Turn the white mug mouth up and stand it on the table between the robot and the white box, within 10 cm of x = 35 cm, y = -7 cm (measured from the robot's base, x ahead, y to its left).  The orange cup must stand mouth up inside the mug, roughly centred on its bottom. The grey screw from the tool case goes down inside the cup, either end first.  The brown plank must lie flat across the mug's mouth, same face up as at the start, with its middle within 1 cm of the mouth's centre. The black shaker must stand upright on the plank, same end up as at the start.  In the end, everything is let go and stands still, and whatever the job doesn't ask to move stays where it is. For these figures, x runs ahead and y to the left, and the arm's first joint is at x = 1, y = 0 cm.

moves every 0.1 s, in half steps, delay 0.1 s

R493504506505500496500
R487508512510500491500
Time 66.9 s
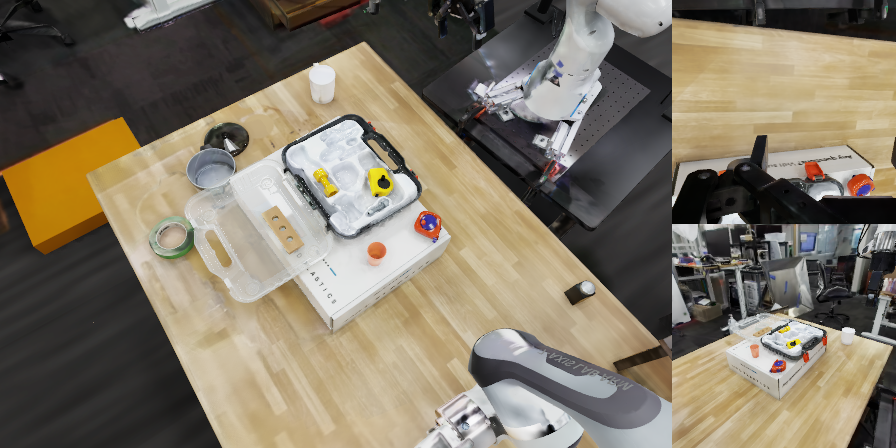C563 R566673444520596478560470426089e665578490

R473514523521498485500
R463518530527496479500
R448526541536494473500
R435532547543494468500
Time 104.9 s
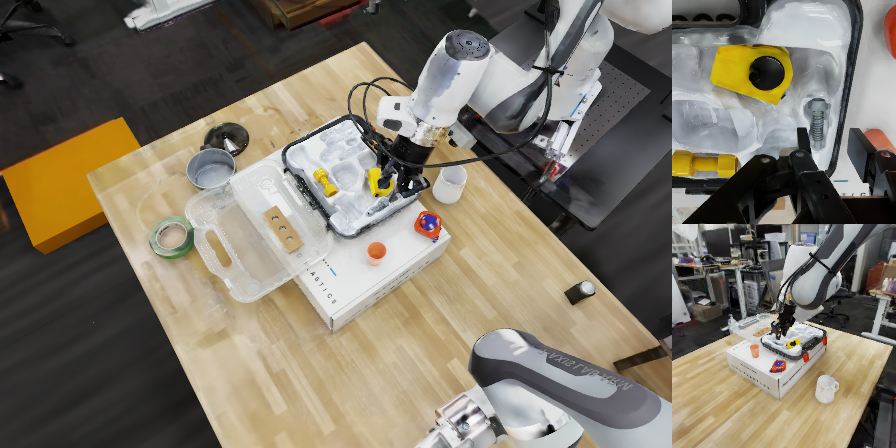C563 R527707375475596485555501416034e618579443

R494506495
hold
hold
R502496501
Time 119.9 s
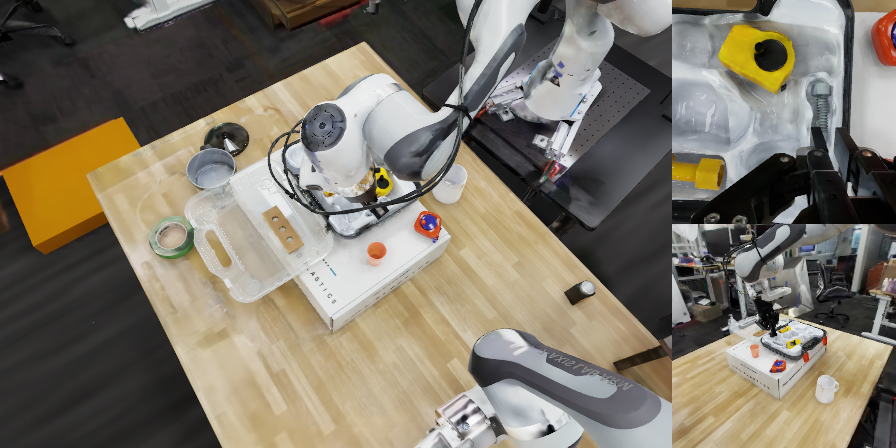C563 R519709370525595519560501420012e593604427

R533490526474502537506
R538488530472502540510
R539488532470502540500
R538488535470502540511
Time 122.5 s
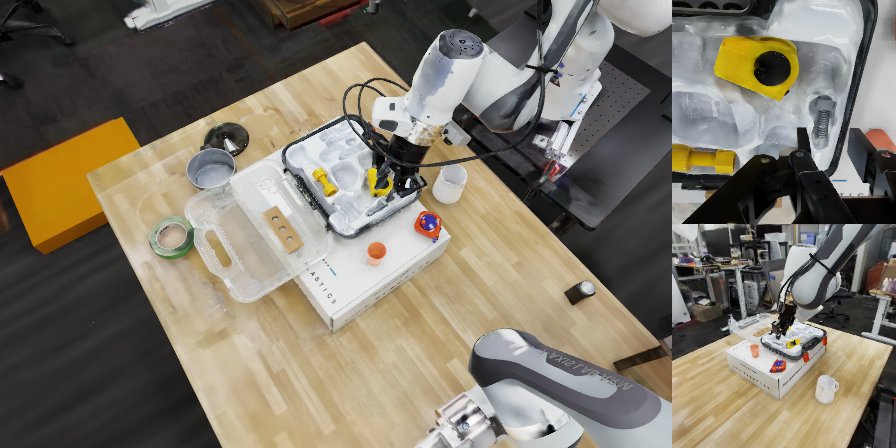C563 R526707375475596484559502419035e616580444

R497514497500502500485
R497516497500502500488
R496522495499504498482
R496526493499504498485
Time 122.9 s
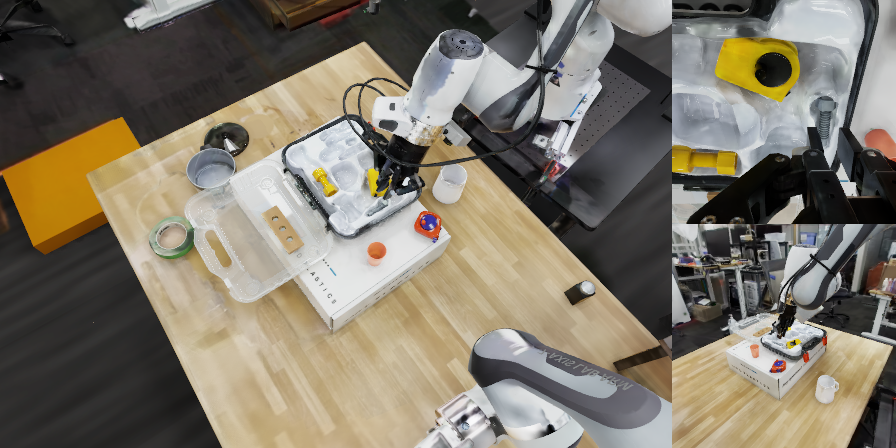C563 R526707376475596484558502418020e616580444

R495526491500504500485
R495528491498502501488
R495528491
R495526491
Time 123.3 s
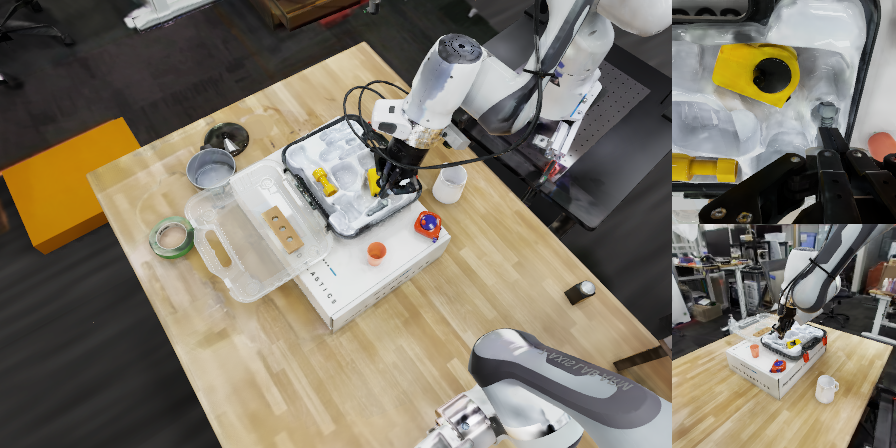C563 R526709376475596484556501417002e615581443

R496528493
R496528493
R496528493
R496526493
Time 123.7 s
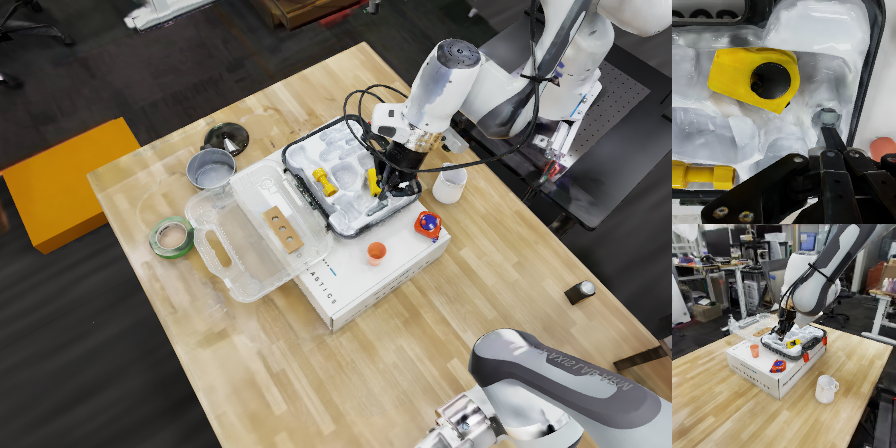C563 R526712375475596484557501418000e614581442

R496526495
R496524495
R496524495
R496524495
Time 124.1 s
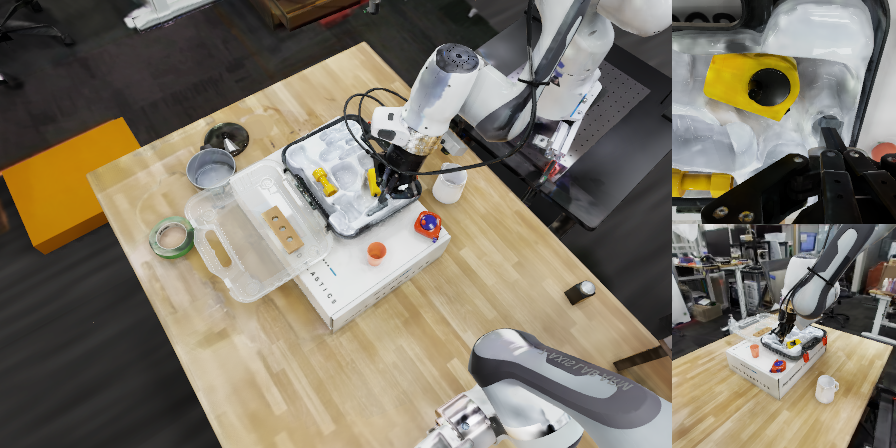C563 R526714375475596484556501417000e613582441

R496524495
R496526495
R496526495
R496524495
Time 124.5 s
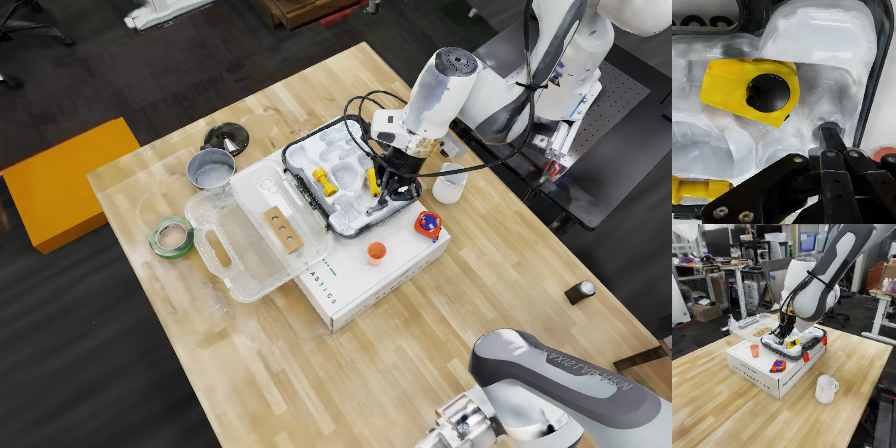C563 R526716375475595484556501417000e612583441

R496524495
R497522497
R497522497
R497522497
R497522497
R500500500
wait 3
R500494500
R500486500
R500470500503500497500
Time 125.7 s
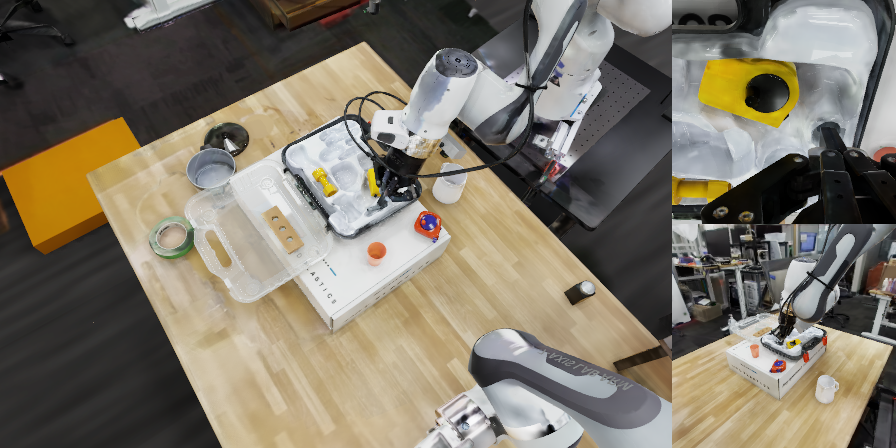C563 R525716375475595484556501417000e612583441

R500454500505500494500
R500444500510500484514
R499440498515502479500
R495452491520500469509
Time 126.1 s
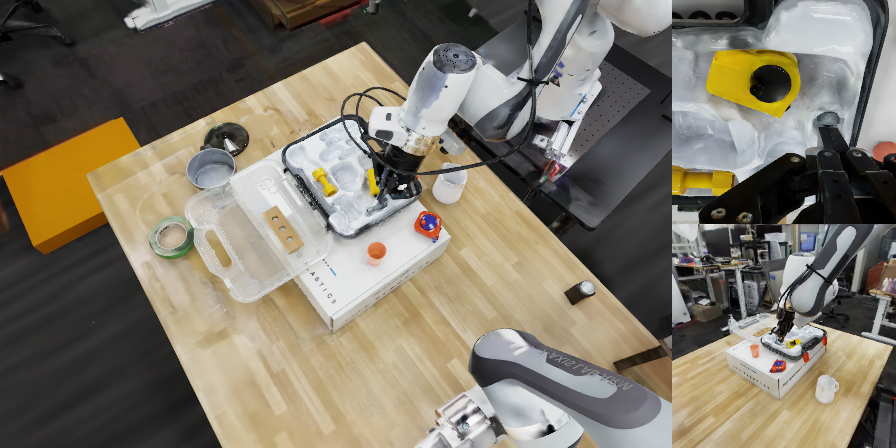C563 R525712376478597487556502417008e613582442

R493466485523500464500
R489482478523500460507
R485494471523500458509
R481506464522500454515
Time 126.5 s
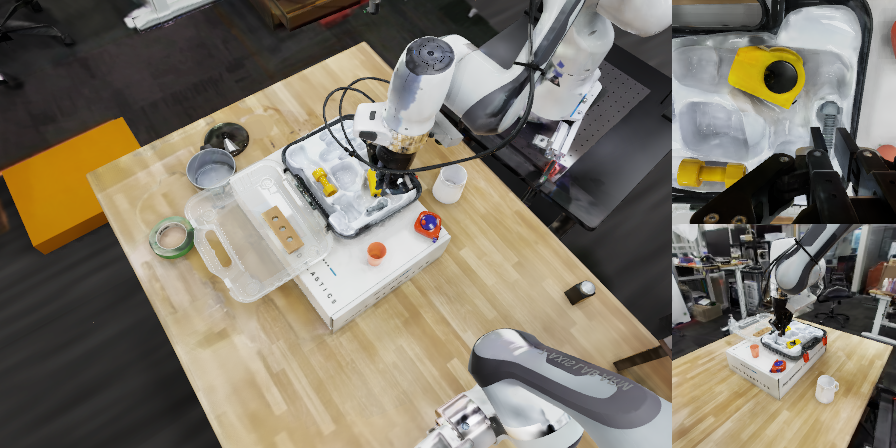C563 R525705377493600501555505417018e612583441

R480510460522498454508
R479514458519498452514
R481516458517498453508
R485520458513496461506
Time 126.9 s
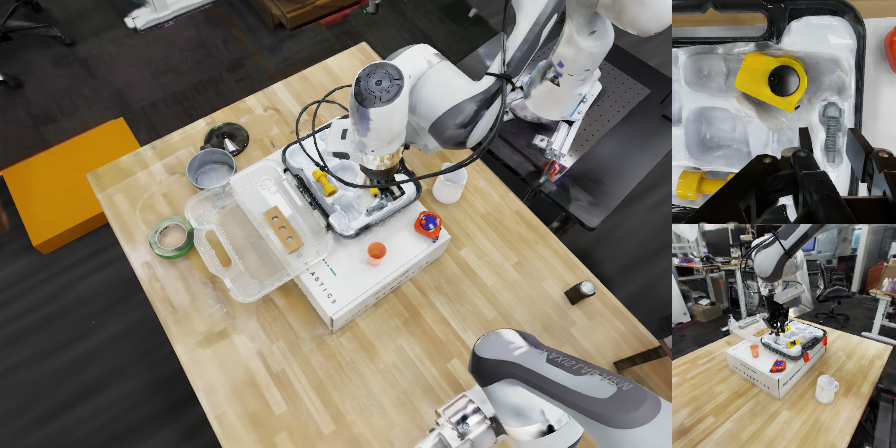C563 R523705376512598515555506417035e603591434

R488524462509496466500
R495526464503496470500
R499522469503496474500
R502514470498498480500
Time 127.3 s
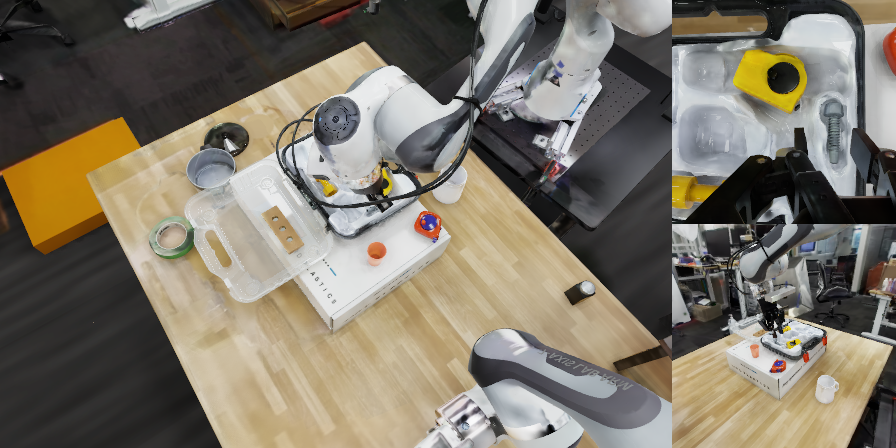C563 R521708375525594524555507417038e594602428

R505506474495498483500
R507500475492496486500
R511496476492496488500
R514496477490496488500
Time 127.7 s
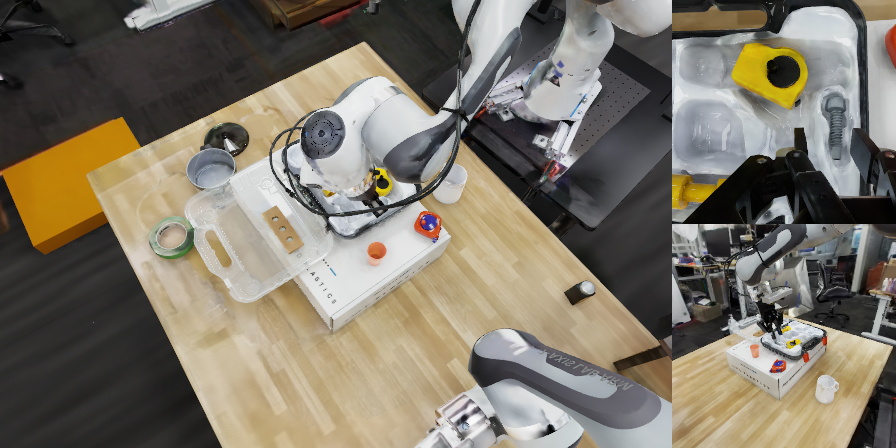C563 R520710374528593526555507417038e591607426

R515496479492498488500
R512498484493498492500
R505502490496498495500
R503502495
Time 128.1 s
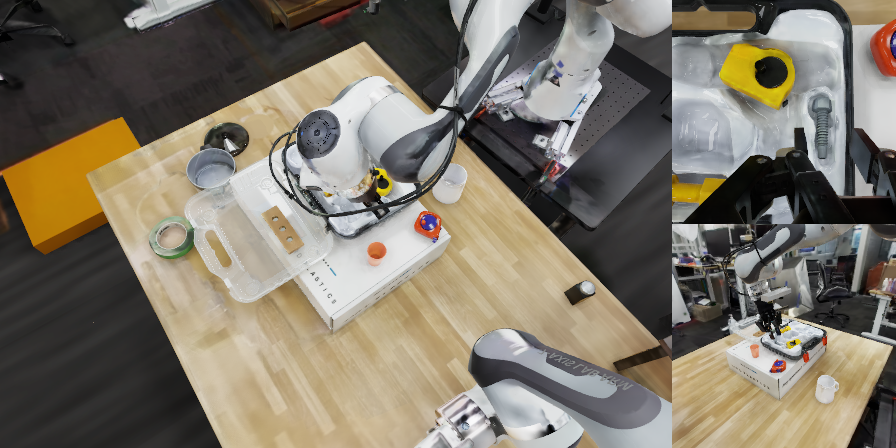C563 R521709372531592524556503417038e590608426

hold
hold
hold
hold
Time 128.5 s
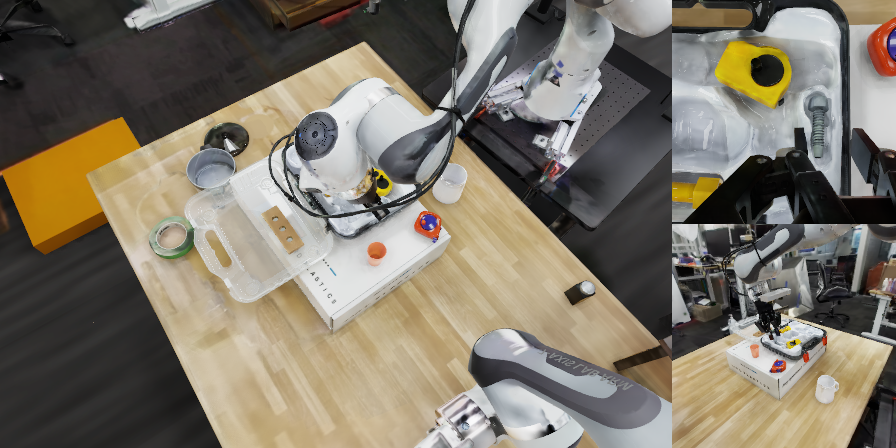C563 R521710371532592523557501418038e590609426

hold
R501508502500506500489
R499514504500512500489
R499520504500512500488
R497524505501514502500
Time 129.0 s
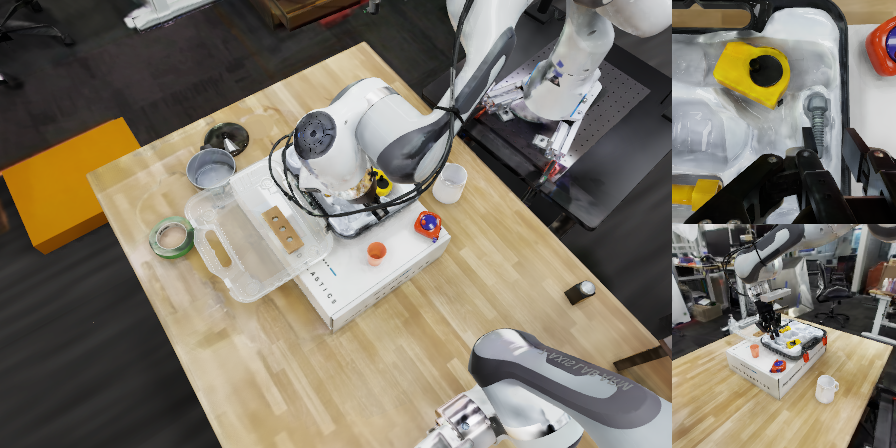C563 R521710371533592522556500417027e589609426

R499526502501510504500
R498524499501508504500
R497524497499506504500
R497524497500506506500
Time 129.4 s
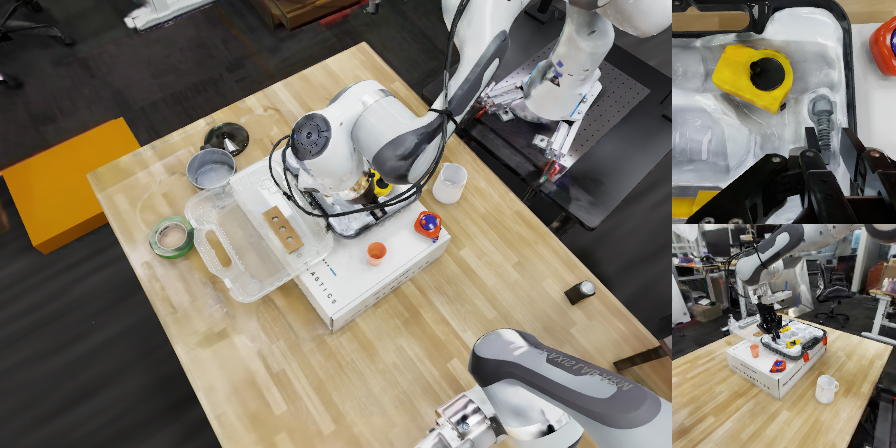C563 R521712372535591522554500416023e588610426

R494524495500506506500
R497524497500506506500
R497520497500506506500
R497514497500506506500
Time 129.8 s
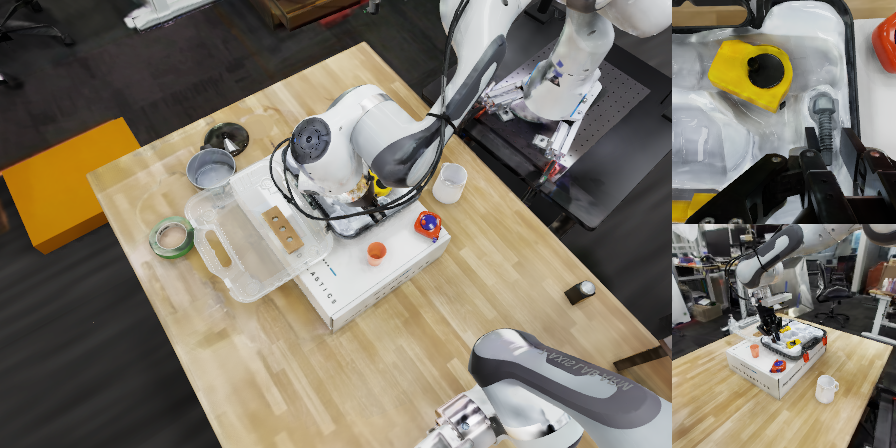C563 R521715372535591522553500415023e588611426

R497512497500506506500
R497512497500506506500
R498512499500504506500
R497512497500504506500
R500512500499504504477
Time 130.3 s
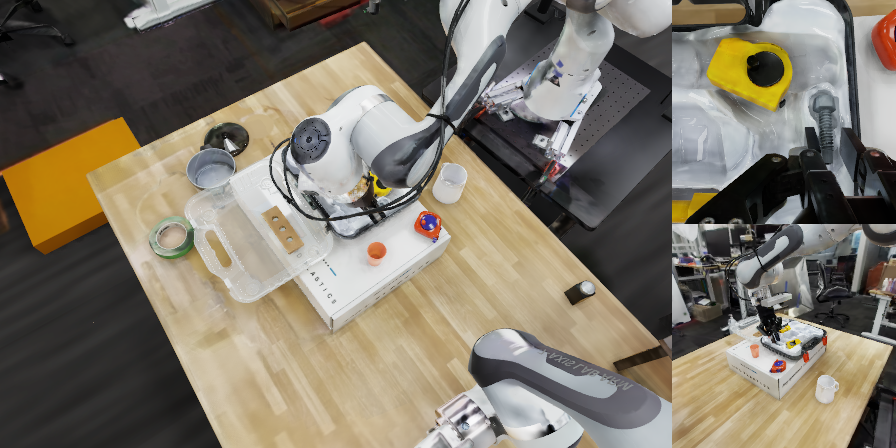C563 R521715372534591521553500415023e588611426

R501512502501502504477
R501512504501502502480
R504512501501500502489
R504512501501500502492
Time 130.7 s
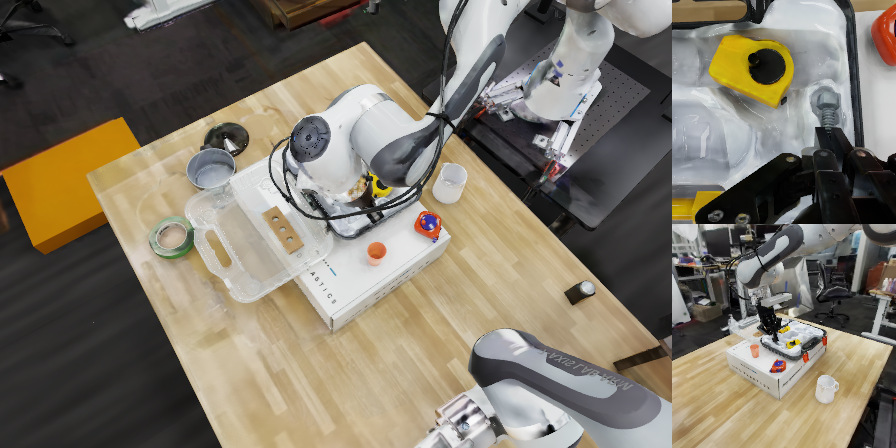C563 R520715371534592521552500414008e588611426

R504512501501500502492
R504512501501500502492
R504512501
R504512501
R504512501
R504512501
R507506502
R507500502
R504494501
R504490501
R502484499
R499478498
R498470499
R498462499
R498458501
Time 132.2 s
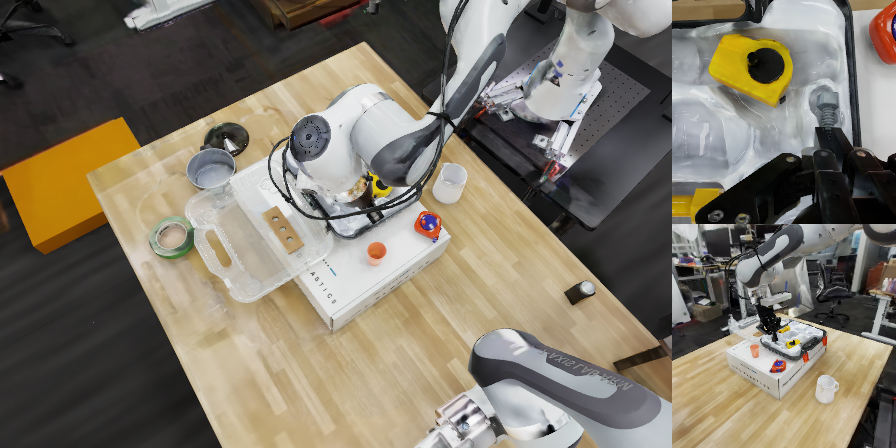C563 R520714371533592520552500414008e588611426

R501456502
R501462504
R501470504
R504476507
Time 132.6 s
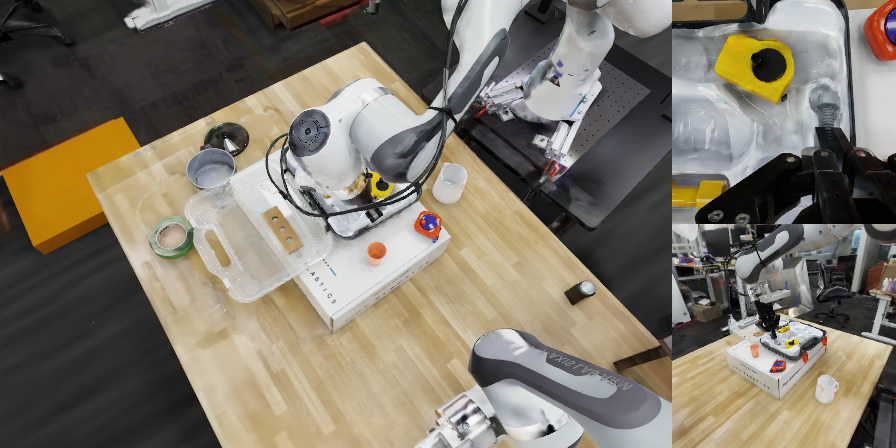C563 R519711370533592520552500414008e588610426

R507480508
R507480508
R507480508
R504482507
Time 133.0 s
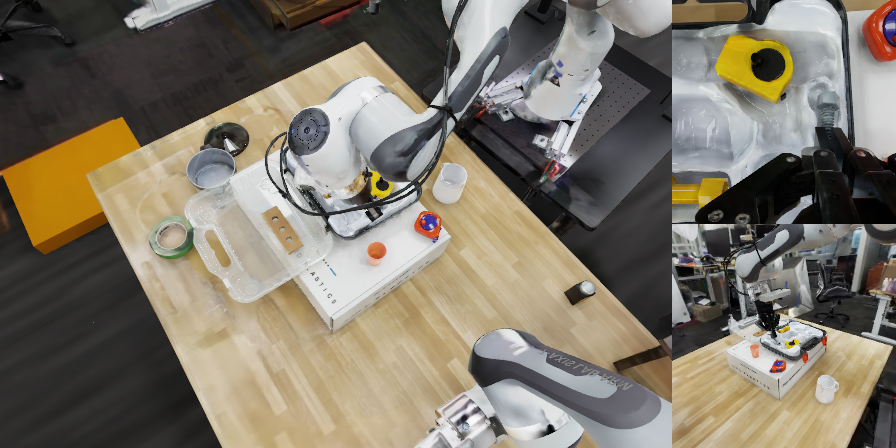C563 R519710370533592520552500414008e588610427

R502488506
R501494504
hold
R499502502
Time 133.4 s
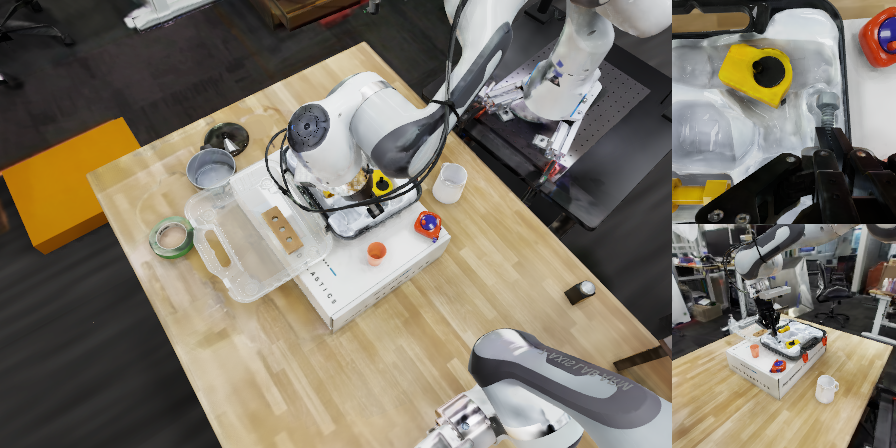C563 R520708370533592520551500414008e589609427

R499504502
R499504502
hold
hold
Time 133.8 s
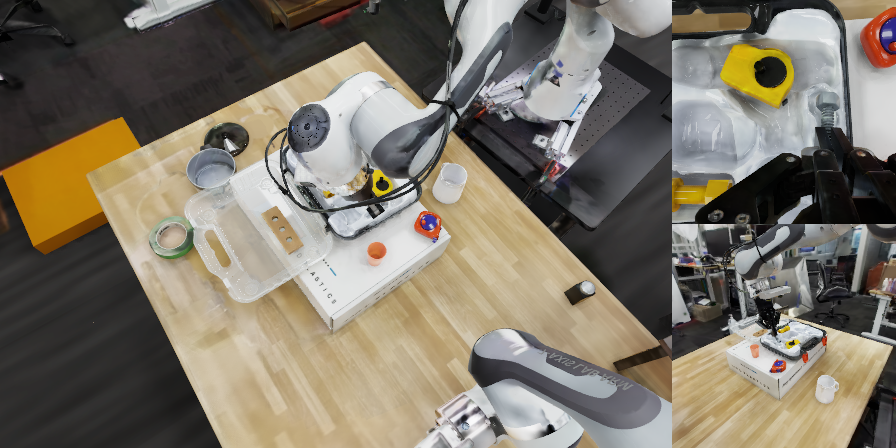C563 R520708371533592521551501414008e589609427

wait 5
R500492500
R499480498499500502493
R500466492495498510492
R500454487490496516492
R502452479483494526492
R507454475479492534492
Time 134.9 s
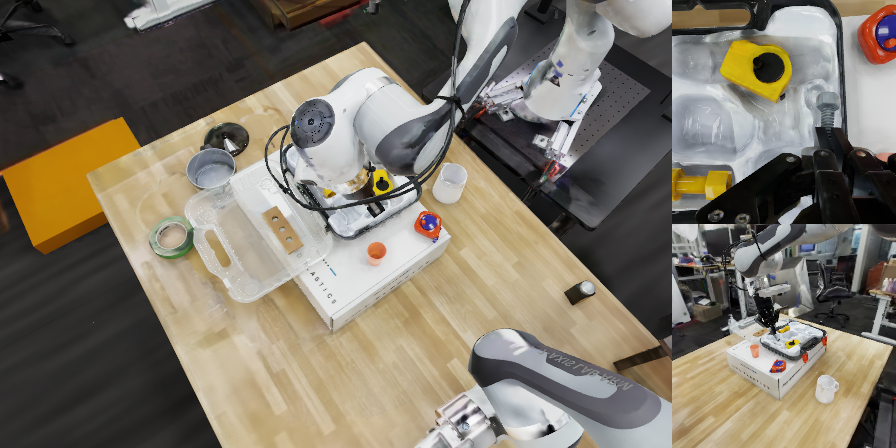C563 R519705369529594519552501415008e590606428

R513464475474490539493
R518470478473488544493
R521478481471488544493
R524482482469488543493
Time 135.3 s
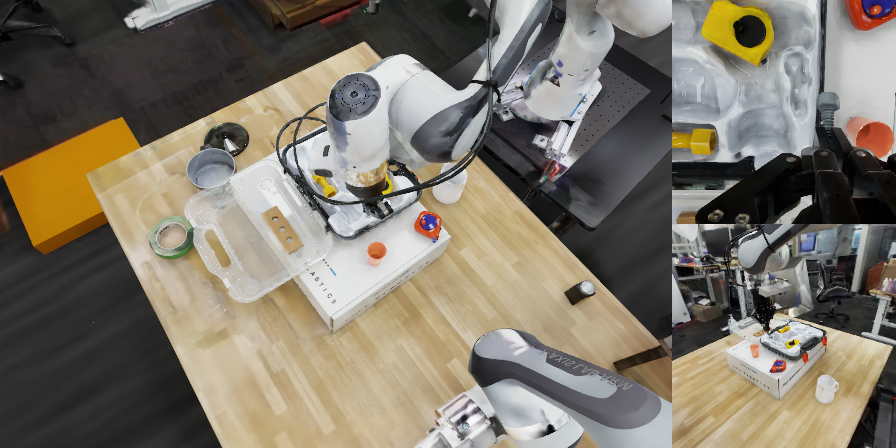C563 R518701362510599507556500417008e598596432

R523486485469488543493
R521486485469488543493
R518486484469486543493
R516486483469486543493
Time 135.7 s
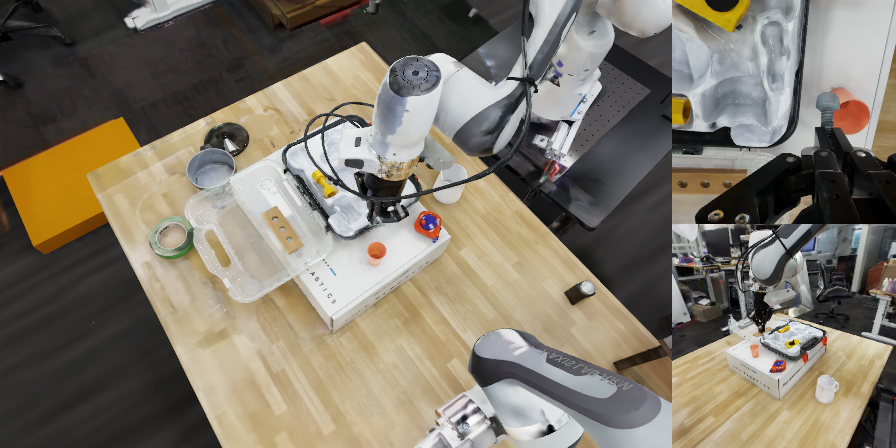C563 R519700357492599493560499420008e605588436

R514484483469486543493
R511484482468486541493
R508482491478490530493
R507484494479492527493
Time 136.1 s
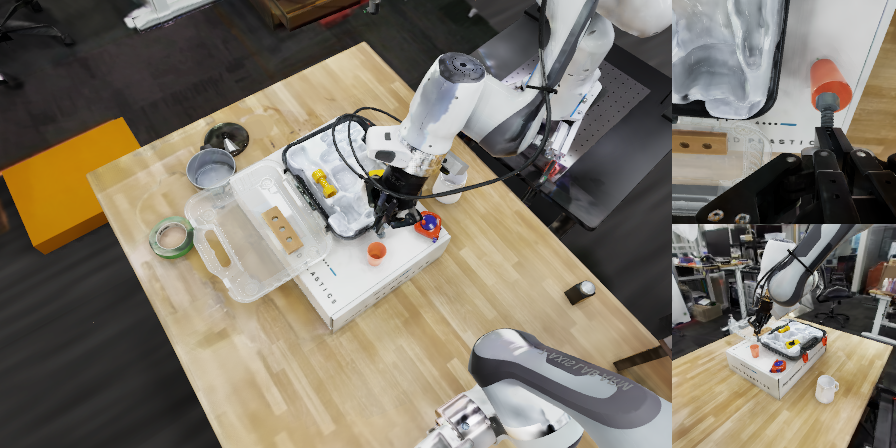C563 R521701351471592474565499424008e610585439

R502480491481494527493
R498482492482494524493
R496488495485496521493
R493492496487498519493e509504481
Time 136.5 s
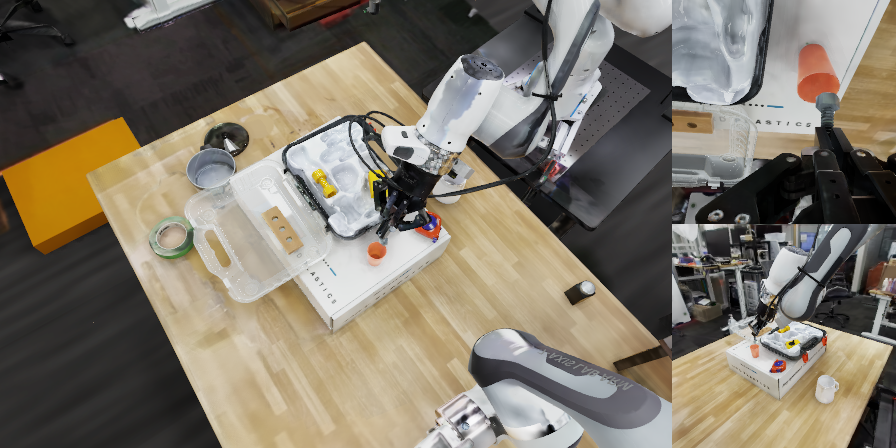C563 R523701349464586465568499427008e611584439

R489496499490500516493
R487502500493500512493
R484506501497500509493
R478502504498500509493
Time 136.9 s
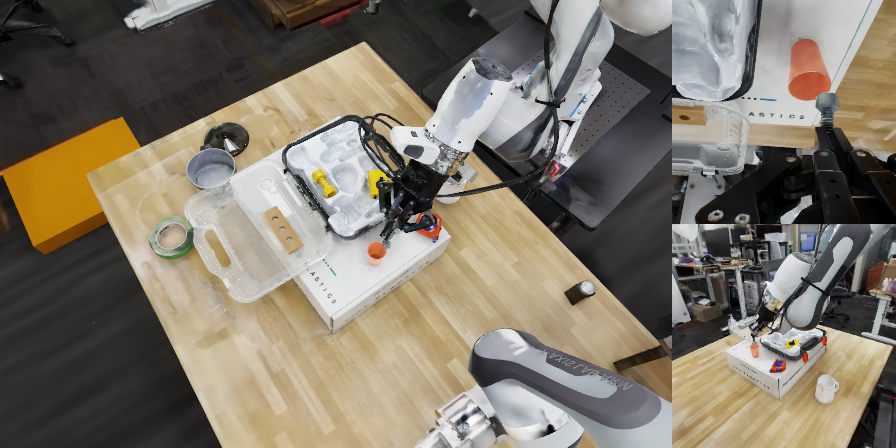C563 R525701348459582459569499428008e612585437

R476498505500500508493
R476494505500500506493
R478492504500500506493
R478492503500500506493
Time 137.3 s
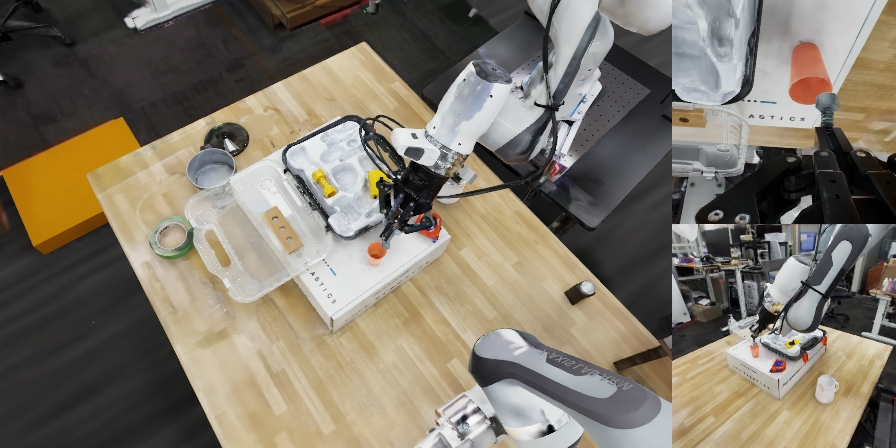C563 R525703348459581459569499428008e611585436

R478492503500500506493
R482494501
R487496500
R491498497
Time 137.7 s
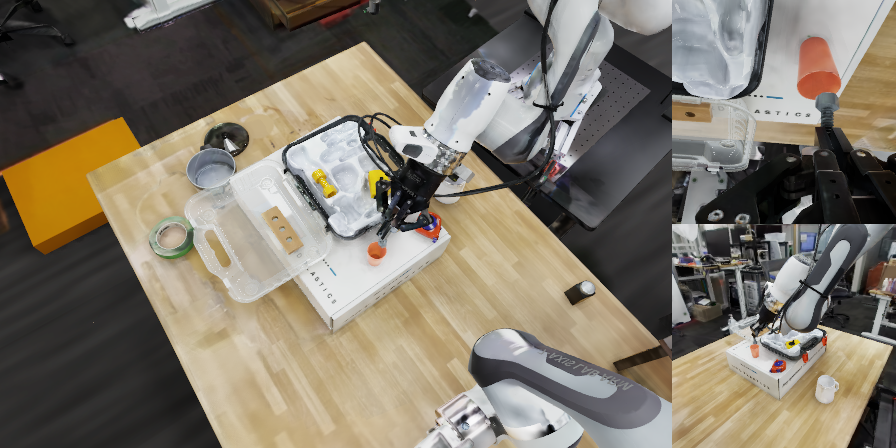C563 R523702349457581459569501428008e612585435

R494500495
R496500495
R497500497
hold
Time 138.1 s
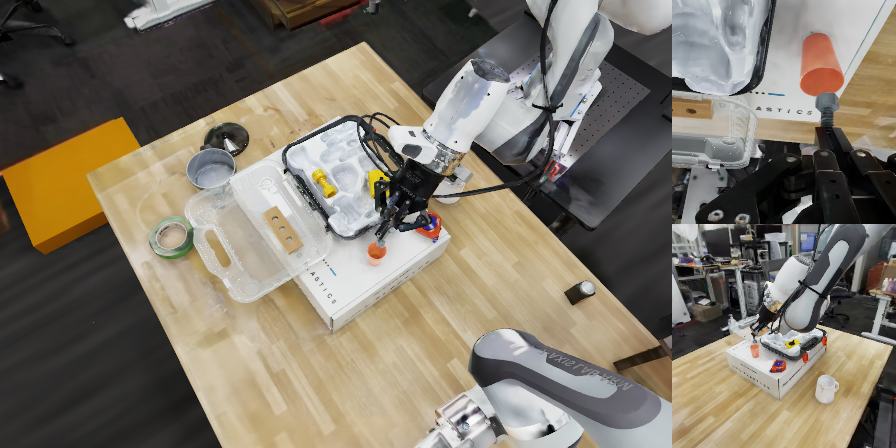C563 R522701348456580459569501428008e612585435

hold
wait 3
R498510499501500498493
R494522495503500495493
R493536496505500494493
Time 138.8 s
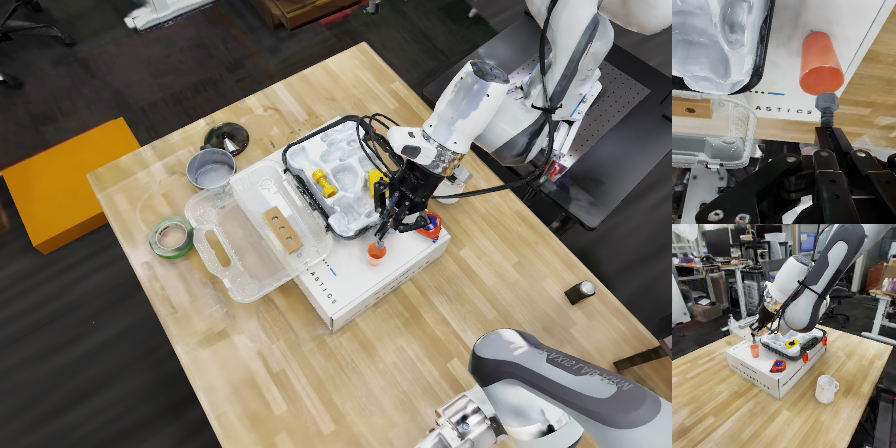C563 R522702348456580459569501428008e611586434

R493548496505500494493
R494552495505500494493
R495552497
R495542497
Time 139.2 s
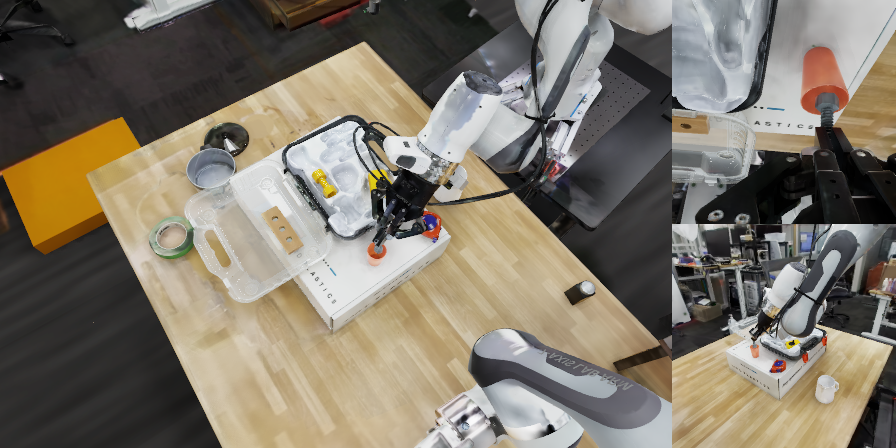C563 R521708347458582461569501428008e608589432

R494534495
R494524495
R494516495
R495508497
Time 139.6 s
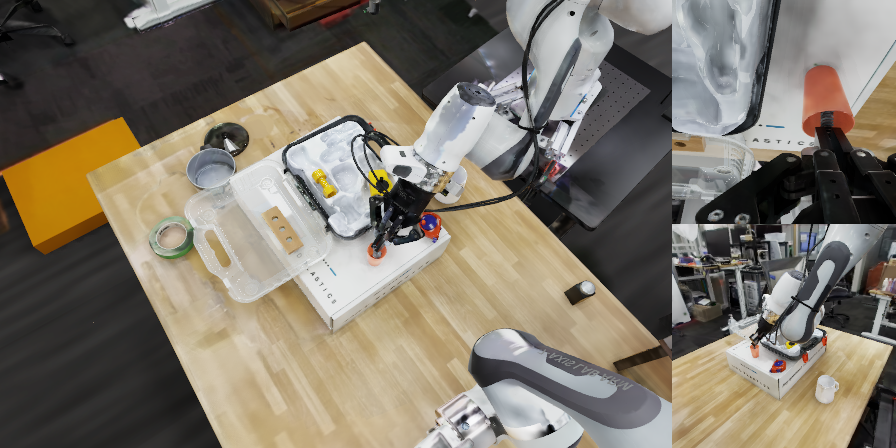C563 R521714347459583461569501428008e606591430

R498504499
R498500499498500501514
R499500498498500501513
R500500500500500500512
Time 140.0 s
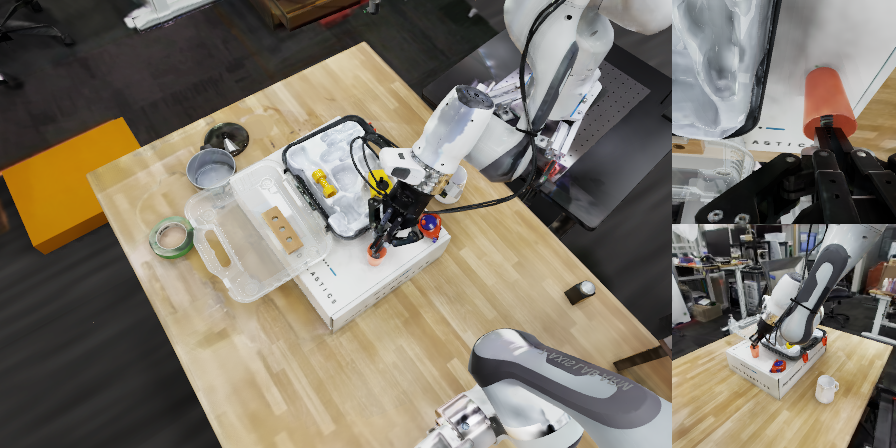C563 R521714347459582461569501428013e605592429

hold
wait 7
R501488502
R501478502
R503468503503500497510
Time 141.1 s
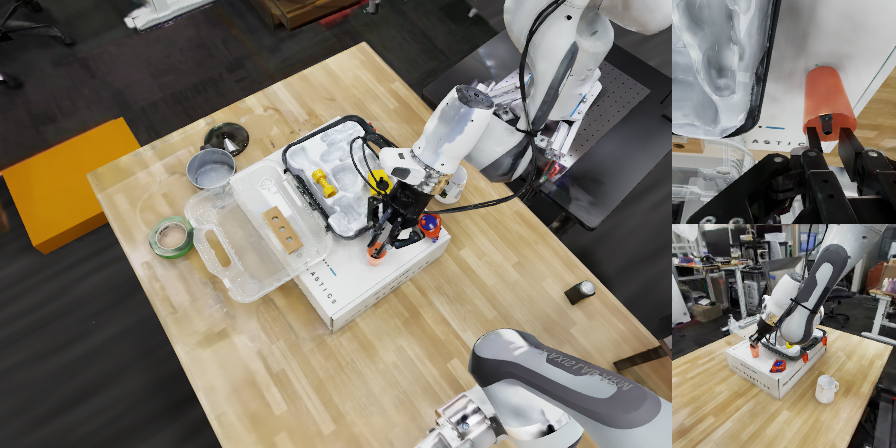C563 R520714347459582461569501428021e605592429

R506458505508498493510
R509462508518496484514
R511466509524494476506
R512474507531490470511
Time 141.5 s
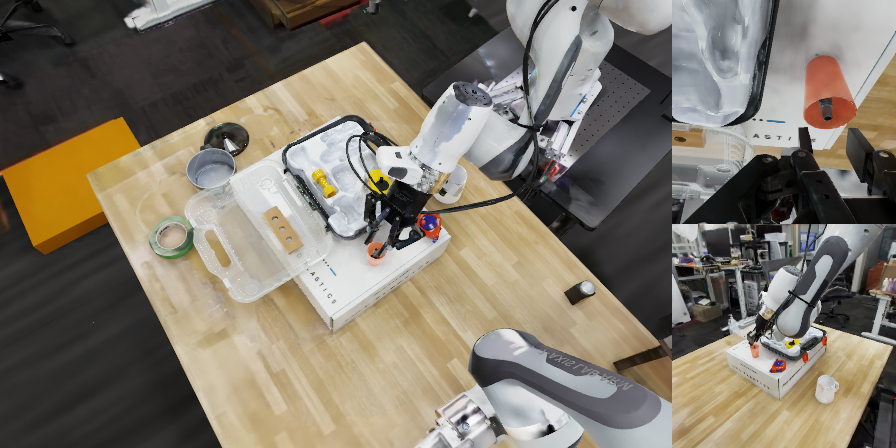C563 R520712346460584463570501428032e606591430

R511482507534490469506
R510488505536490466510
R509494502538490466505
R506498498535490464510
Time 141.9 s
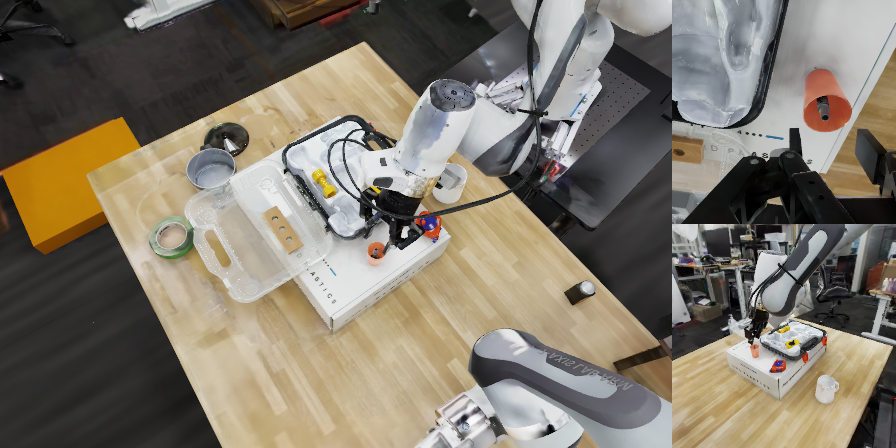C563 R521709348477595480573503432047e606590433

R502506493535490464506
R498518492529492470509
R495528489524492474500
R493538492516496483500
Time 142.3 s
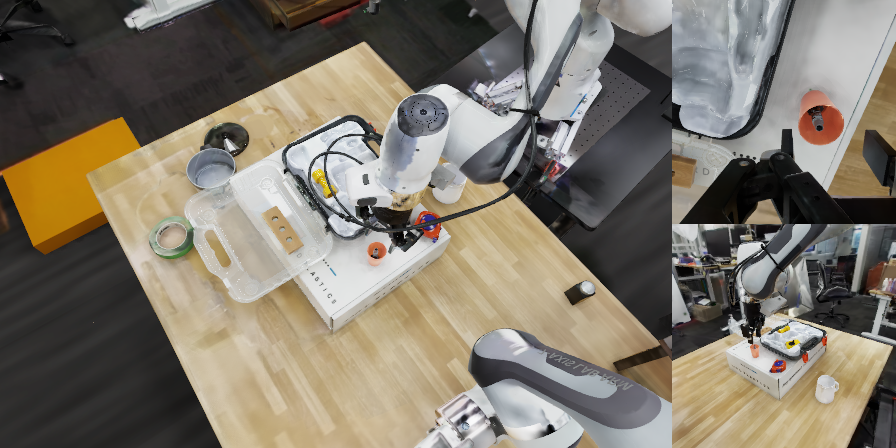C563 R523709348493600496577503436057e602594430

R493538492511498488500
R496534495506498492500
R499520496505498494500
R502514499
